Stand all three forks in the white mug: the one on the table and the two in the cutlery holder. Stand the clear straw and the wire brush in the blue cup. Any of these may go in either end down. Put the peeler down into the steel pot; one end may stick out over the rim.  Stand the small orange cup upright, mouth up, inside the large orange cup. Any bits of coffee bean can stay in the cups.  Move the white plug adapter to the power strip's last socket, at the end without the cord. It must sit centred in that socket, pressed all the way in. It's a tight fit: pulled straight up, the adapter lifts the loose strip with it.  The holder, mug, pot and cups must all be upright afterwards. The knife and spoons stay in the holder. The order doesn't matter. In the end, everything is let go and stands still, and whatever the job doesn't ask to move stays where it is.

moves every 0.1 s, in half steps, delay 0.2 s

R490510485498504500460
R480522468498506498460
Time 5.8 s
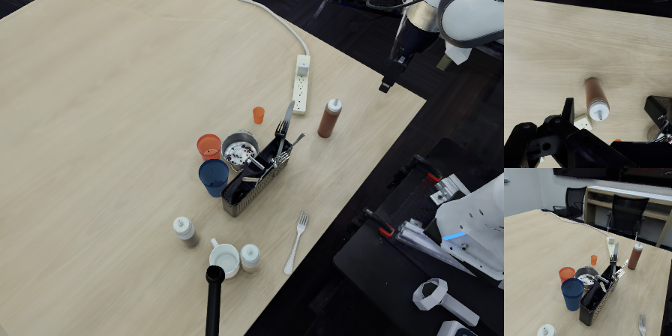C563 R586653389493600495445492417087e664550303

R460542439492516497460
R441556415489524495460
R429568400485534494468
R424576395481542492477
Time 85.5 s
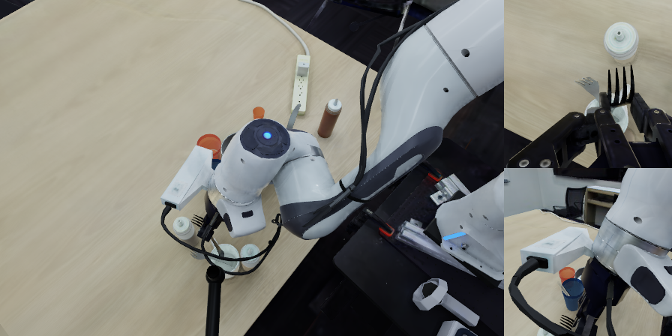C563 R478678304465593490535523591026e600563330

R520596483496502497490
R518594482496502497490
R512578484
R506562485
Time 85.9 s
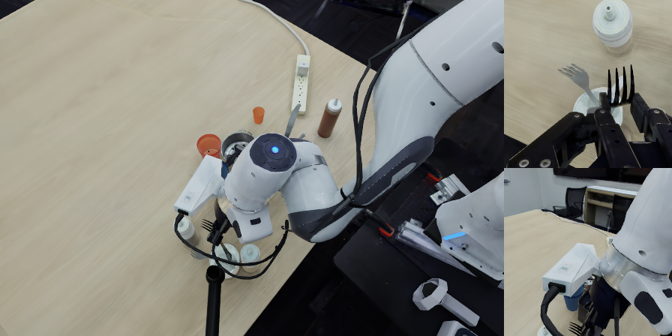C563 R482687304466594491536522591026e597564330

R500540488
R497524490
R493514491
R493510491
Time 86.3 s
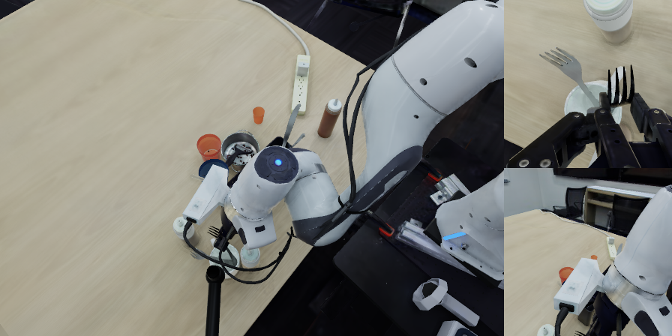C563 R484695303467594490537523590026e594567330

R493510493
R493512493
R493512493
R493510495
R492506497
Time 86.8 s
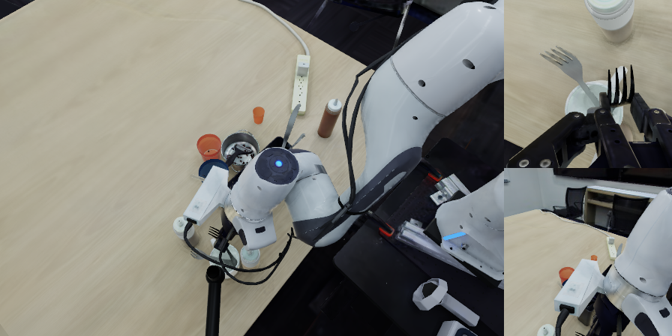C563 R484696302467594490537523590026e594567330

R492502499
R492498501
R494498501
R496498501
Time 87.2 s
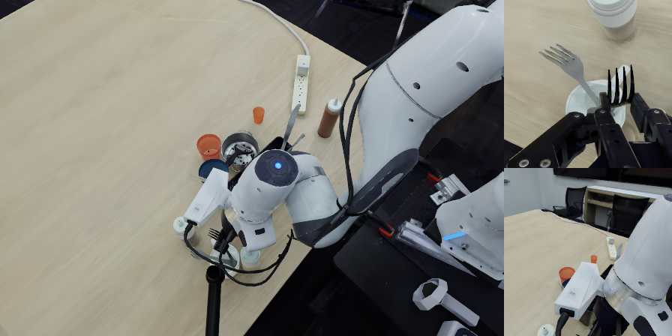C563 R484697302467594489537523590026e593568330

hold
hold
hold
hold
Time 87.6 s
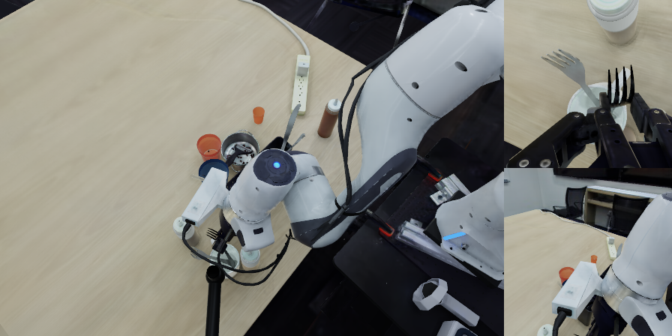C563 R483697302466593489537524590026e593568330

R502500500500500498517
R502500500500500498517
R502500500500500498517
R502500500500500498511
hold
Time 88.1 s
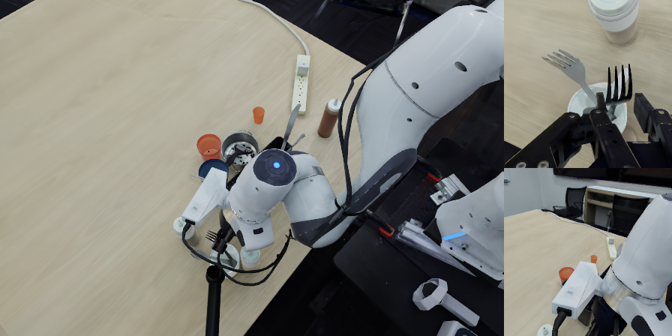C563 R483697302466593489537524590042e592568330

hold
hold
hold
hold
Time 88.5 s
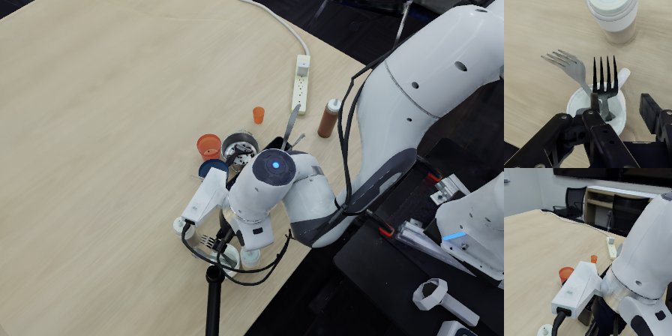C563 R483697302467594489537523590044e592568330

hold
hold
hold
R509480505
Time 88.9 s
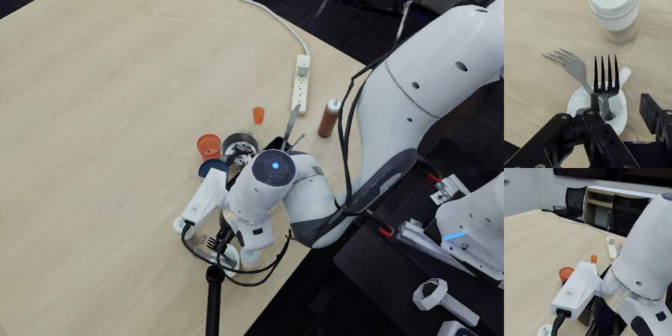C563 R483697301467594489537523590044e593568331

R515460506
R528436517496508499500
R542418529496518497500
R559416551491534495500
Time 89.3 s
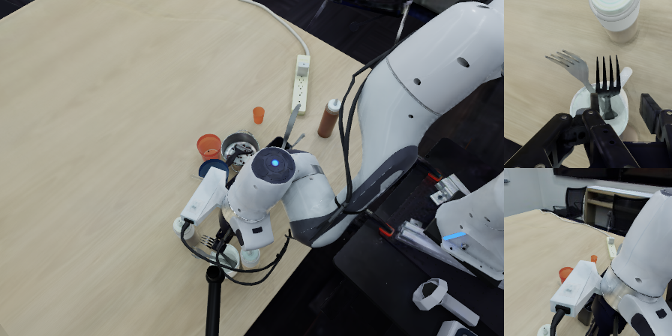C563 R483695301467594488538525589044e594567331

R573420567489548491500
R582434576487560490500
R583444580484568486500
R580456576482574486500
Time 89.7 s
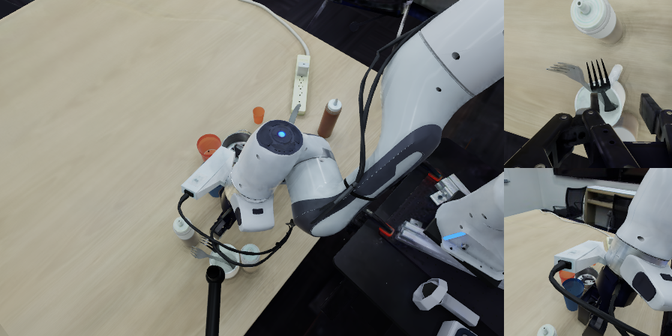C563 R486684307467593486554531579044e602562332

R578462575482578486500
R576470573480580486500
R574476571480580486500
R572482572480580486500
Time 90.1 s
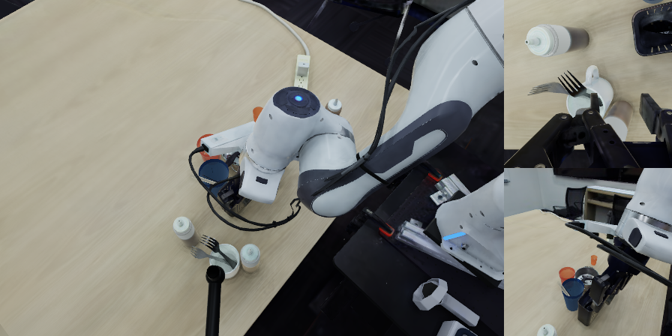C563 R495677319469594486583534545044e612555329

R570484572480580486500
R568488572480582484500
R566490574480582484500
R566492576480582484500
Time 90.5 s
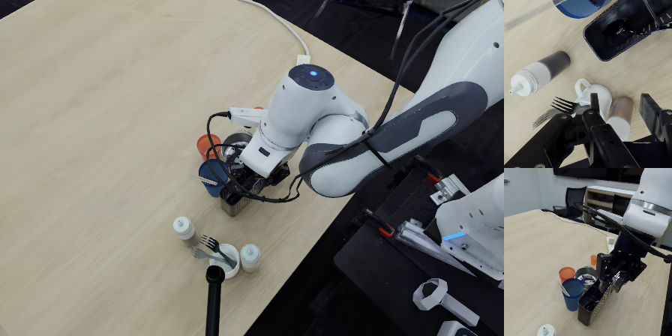C563 R501676327471594484594531510044e617553327

R566494578480582486500
R568494578480582486500
R571496580480580486500
R573498581480578486500
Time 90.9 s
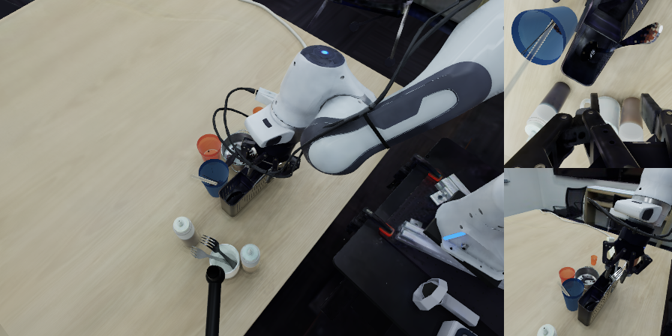C563 R507676336472594483592522468044e621552326

R573500585480578486500
R571504584482570488500
R569508580486564488500
R556522561489550491500
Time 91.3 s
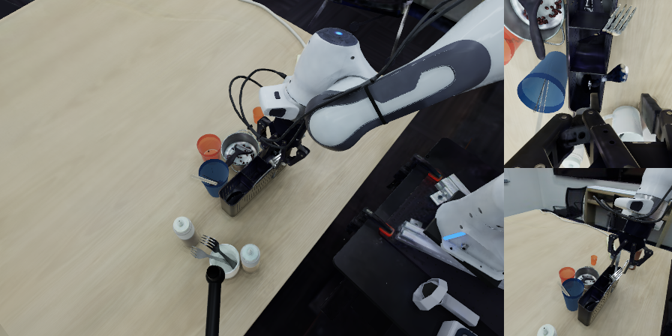C563 R515677348472594482574509434044e623551326

R544532545491542493500
R527542525495528495500
R512548513499520496500
R503538510502512500500
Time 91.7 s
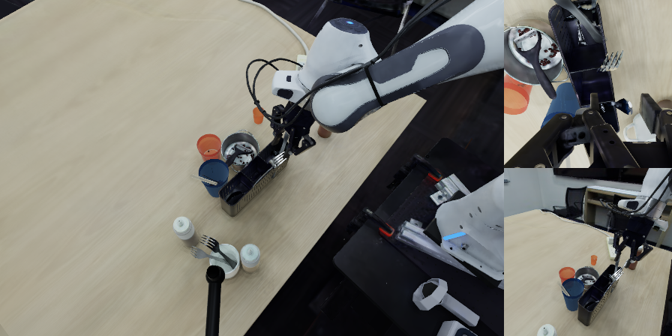C563 R522681356473594481555499417044e624551328

R503526510504508499500
R504514512506506501500
R502504512506504501500
R502500512506504501500
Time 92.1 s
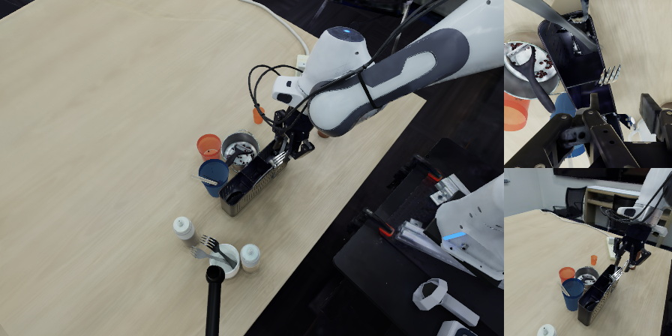C563 R522686356473594480552497415044e622552330

R504500512506504501500
R505502511506504501500
R507502509
R509502507
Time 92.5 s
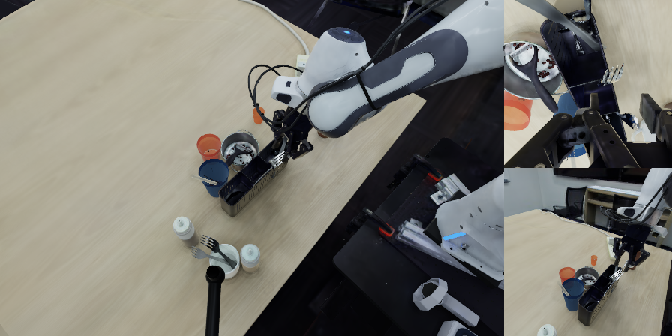C563 R521685356472594481551498414044e621552331

R508502503
R506498501
R504498501
R502496500
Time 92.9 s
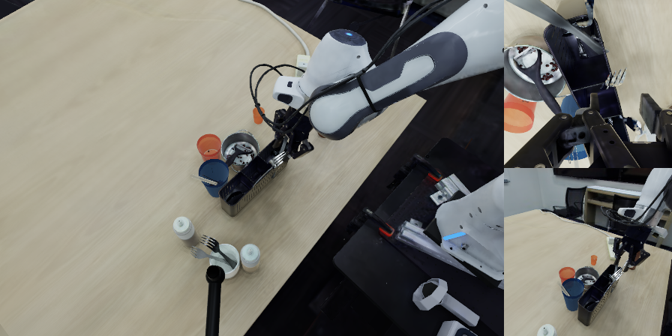C563 R522686357472594483550500414044e621552330

R502496500
R502496500
R502496500
hold
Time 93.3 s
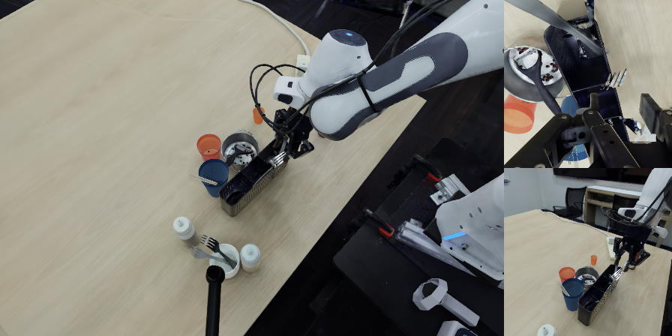C563 R522686357472595484550500414044e621552330

hold
hold
hold
hold
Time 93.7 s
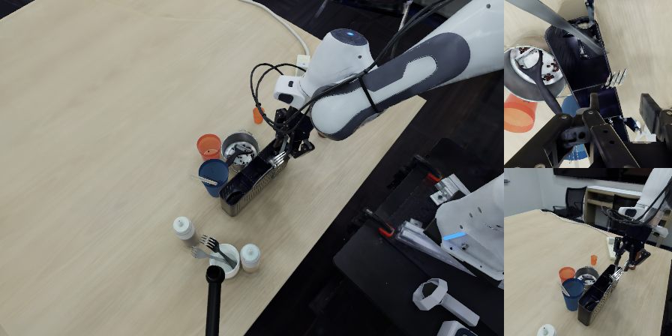C563 R522686357472595484550500414044e621552330

R496516497
R491532493
R485550492500498500500
R477566491
R475570491
R475566493
R473554497
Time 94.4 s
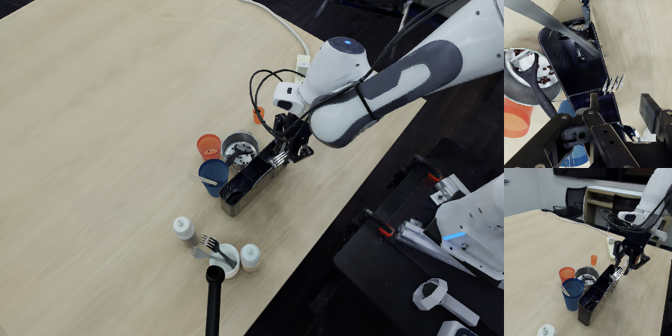C563 R522690356473595485551501414044e619553332

R474542501
R472528504
R474518503
R476514505
